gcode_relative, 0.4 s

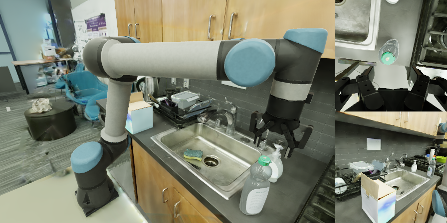R 354 -512 407, 0 0 -100, 6 -100 0, 65. Camera -130 -598 695, 62 67 -41, 73 -68 0

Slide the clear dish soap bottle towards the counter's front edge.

G91 G1 X-10.2 Y6.9 Z16.0 A0.0 B0.0 C0.0 S85.0
